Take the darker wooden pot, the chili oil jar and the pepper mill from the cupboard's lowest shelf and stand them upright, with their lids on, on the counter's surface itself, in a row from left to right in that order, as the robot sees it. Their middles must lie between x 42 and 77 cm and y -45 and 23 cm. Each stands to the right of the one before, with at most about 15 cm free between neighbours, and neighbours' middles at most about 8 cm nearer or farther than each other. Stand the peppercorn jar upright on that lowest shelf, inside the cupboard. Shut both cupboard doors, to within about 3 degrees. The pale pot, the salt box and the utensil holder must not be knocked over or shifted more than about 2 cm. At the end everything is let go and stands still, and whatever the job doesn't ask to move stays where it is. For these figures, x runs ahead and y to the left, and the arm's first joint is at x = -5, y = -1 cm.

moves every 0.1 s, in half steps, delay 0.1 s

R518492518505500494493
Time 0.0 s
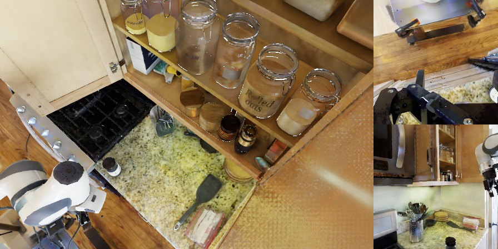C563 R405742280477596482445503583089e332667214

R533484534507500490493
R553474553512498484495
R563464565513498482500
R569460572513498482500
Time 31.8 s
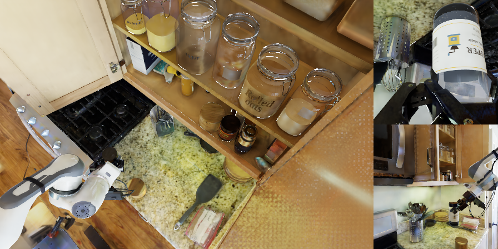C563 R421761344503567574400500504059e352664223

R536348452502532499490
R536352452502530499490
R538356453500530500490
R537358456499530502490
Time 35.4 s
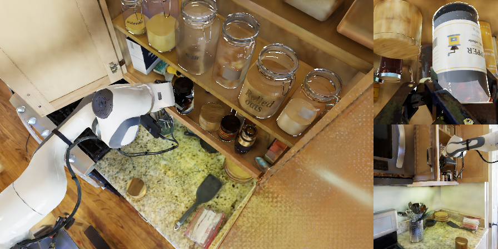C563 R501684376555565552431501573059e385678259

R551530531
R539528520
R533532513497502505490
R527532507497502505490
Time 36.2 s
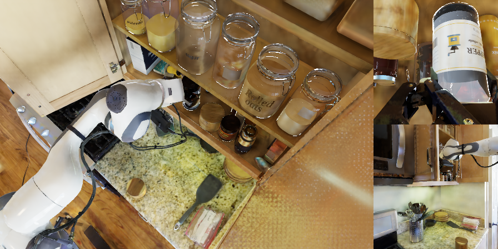C563 R505688380555565552431500572059e391684265

R516536497
R515538496
R515536496
R515534496
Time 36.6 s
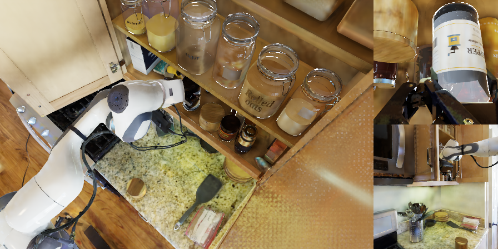C563 R506689381555566552431500573059e391684265

R515530496
R515526494
R515526494
R515526494
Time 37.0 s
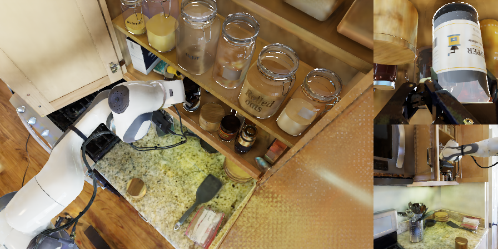C563 R506690380555566552431500573059e392684265

R513522496
R510516497
R504506499
R501506498
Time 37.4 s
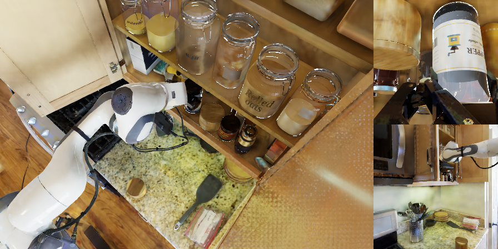C563 R507692380555566551432500573059e392685265

R501506498
R501506498
R502506499
R500506500
R500506500
R500506500
R500504500
R498504501
R498504501
R498504501498498501531
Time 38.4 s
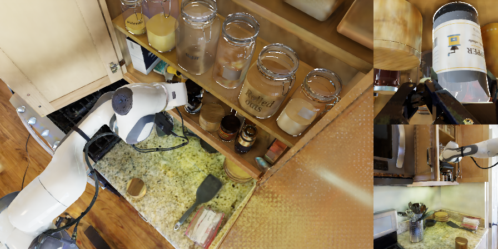C563 R508692380555566551432500573059e392685265

R498504501498498501531
R498504501498498501531
R498500501498498501523
R494490502500498500513
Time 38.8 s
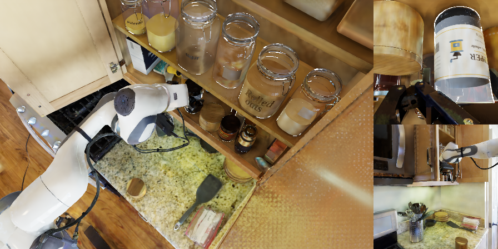C563 R508695380554567550432500573085e393685265

R492484502
R494482500
R496486499
R497490497
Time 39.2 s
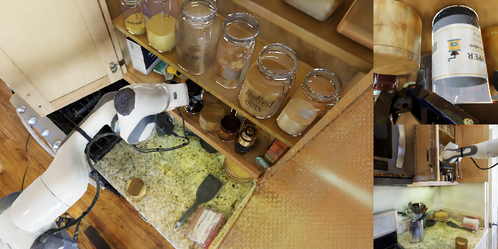C563 R508693380554567551431500573089e393685265

R497496497
hold
hold
hold
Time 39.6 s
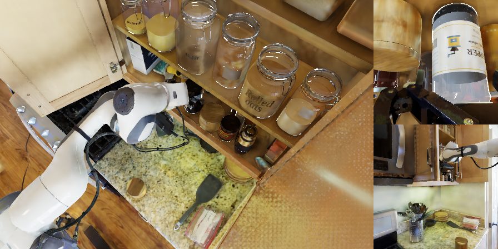C563 R507693380554567551431499573089e392684264

R480498481
R460496464
R450492435499502498489
R446490414501504496489
R445494404502506493492
R475500399504510491500
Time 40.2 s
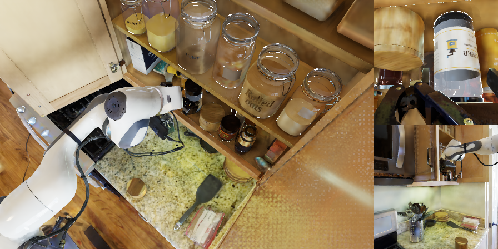C563 R502689372554566551432499573078e386678258

R504506401505512490500
R532508401507514488500
R533510426505510490500
R542508431507512488500
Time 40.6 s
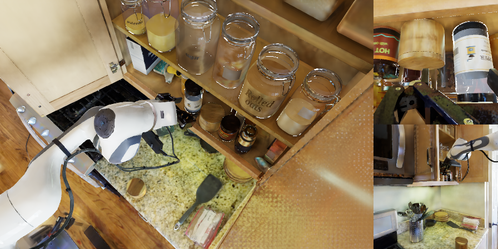C563 R504689359560563549436500577078e379672252

R547502434509512487500
R556496427510514485500
R543496442507510490500
R545494439507510490500
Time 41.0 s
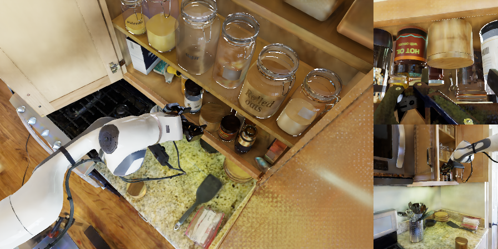C563 R512689350565559548441501581078e378671249

R549492438509512487500
R557490431510514485500
R544496443509510487500
R546496443509510487500
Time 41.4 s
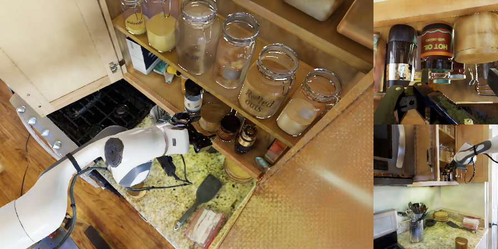C563 R521687340571554545446501584078e379671247

R545496447509510487500
R545494447507510488500
R542496452507510490500
R534496467505508490500
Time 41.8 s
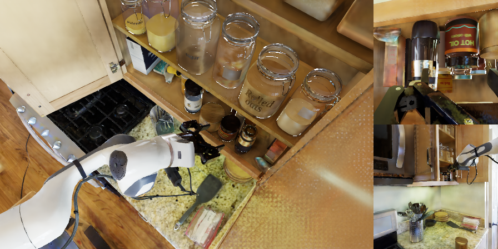C563 R526686333575550543450501586078e380671246

R530498475506506492500
R528500481506504492500
R527500484506504492500
R527502486506504492500
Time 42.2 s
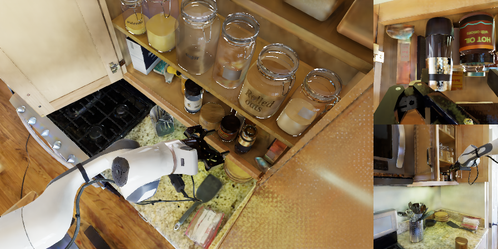C563 R529685329577548542452501588078e380671246

R526502488506504492500
R524502489506504492500
R524502489506504492500
R520502490507504494500
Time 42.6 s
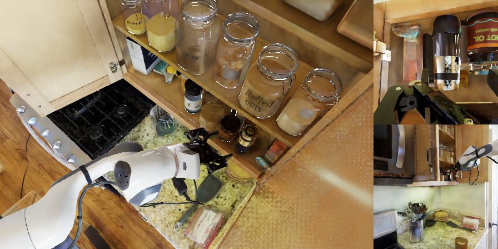C563 R531685327578547541453501588078e381671246

R517502495505502494500
R514502498505502494500
R511502501505502494500
R509502504505500494500
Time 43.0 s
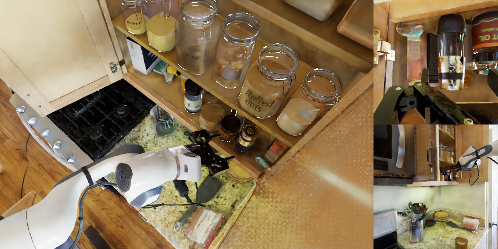C563 R532685326579546541454501589078e382672246

R509502504505500496500
R509502504505500496500
R509504502
R507504502
hold
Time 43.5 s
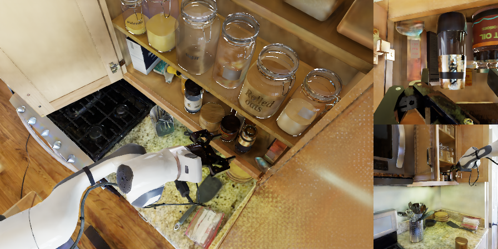C563 R533686326580544542454499589078e382672246

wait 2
R498496501
R498496501
R498496501
R498496501
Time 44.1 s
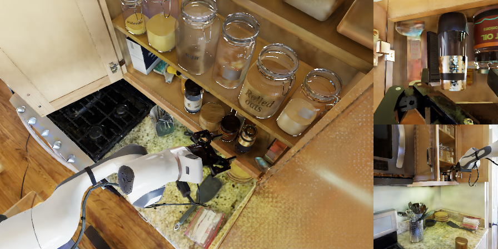C563 R534686326580544542454499589078e383672246

R498496501
R498496501
hold
hold
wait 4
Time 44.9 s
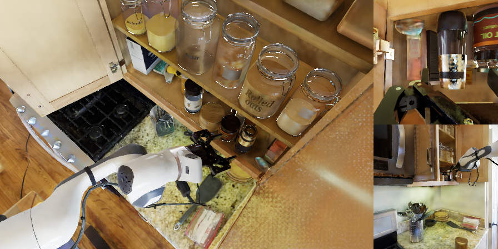C563 R534685326580543542454499589078e384673246

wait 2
R514504511
R529506521
R554508536
R578512552
R570512548
R575512549
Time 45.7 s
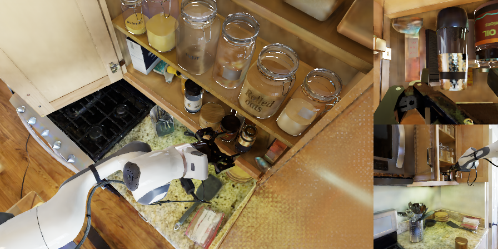C563 R539686329579545542453499588078e388676248

R574512545
R559506537
R553504530
R546502528
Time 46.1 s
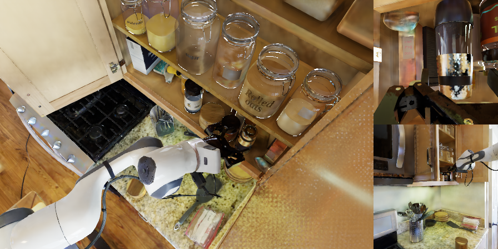C563 R546687334578544543453498588078e396681252

R541502526
R538502524
R531504522
R528506519497502497500
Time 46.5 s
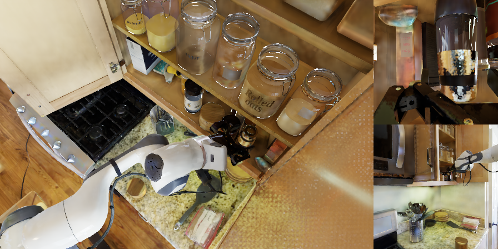C563 R549687335578544543453498588078e400685254

R522506517495502497500
R518506513495502497500
R514506513494502495500
R512506511494502495500
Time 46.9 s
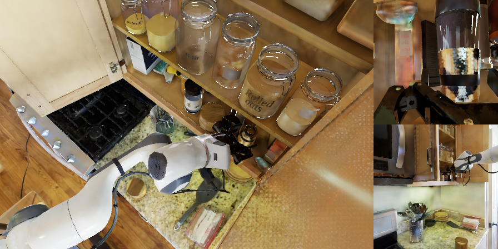C563 R551686336578544543453497588078e401687255

R512508511495502497460
R509508510495502497460
R509508510497502497460
R506506507499502498460
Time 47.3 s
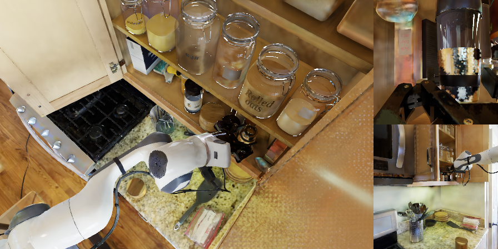C563 R552687337579544542453500588055e402688255

R505502503502502499460
R502502499502502501460
R502502499502502501460
R499502498502502501460
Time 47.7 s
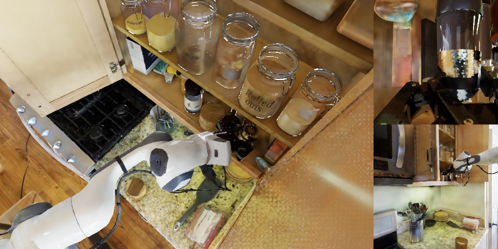C563 R552687337579544542453501588053e403689256

hold
hold
hold
hold
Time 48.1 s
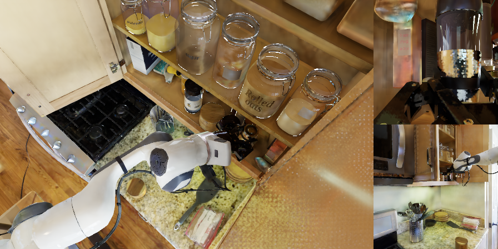C563 R552687337580544542454500589053e403689256

R498494501
R498486501
R498470501
R498456501
R498456501
R500462500
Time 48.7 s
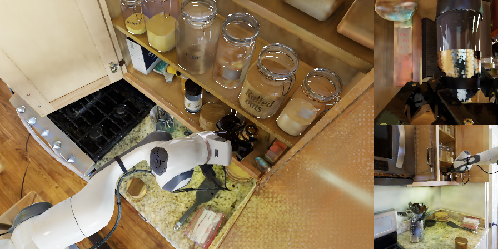C563 R552685337579545541454500589053e403689257

R502474501
R502482501
R502484501
R501484502
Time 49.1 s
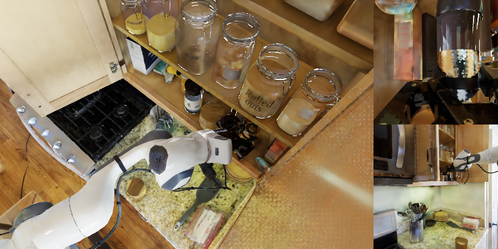C563 R552684337579545541454500589053e403690257

R500484500
R498488501
R498494501
hold
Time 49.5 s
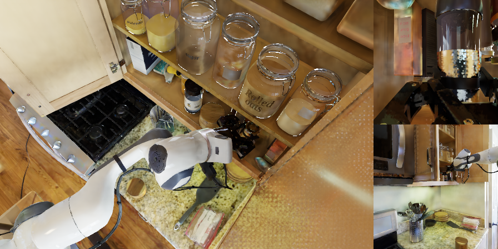C563 R552681337580544542454499589053e403690257

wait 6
R478498481
R458496464
R434496446499498498490
R413496430498496501490
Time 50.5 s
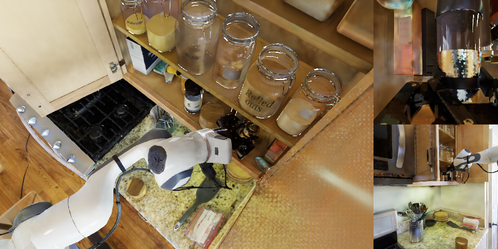C563 R551681336580543542454499589053e401687255

R397502420496494501490
R404506434497494503490
R394516443496484501490
R387524450496474501490
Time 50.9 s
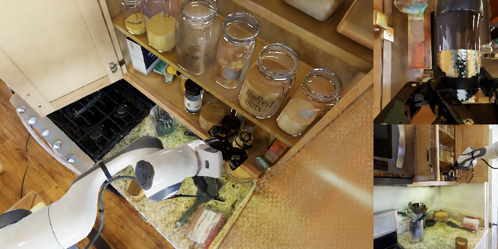C563 R543678327578543545451498587053e391678248

R387528450496470499490
R382530445493466498490
R377532444493462496490
R392534457491468498490
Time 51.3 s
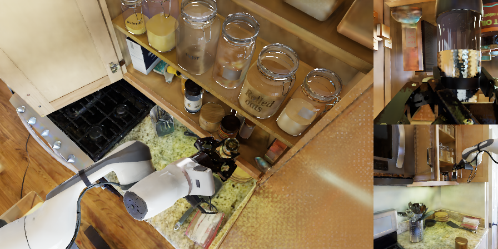C563 R531680321569541559436496577053e381671242

R394544458489468499490
R396558459489466499490
R401566460491466498490
R410580457491472498490
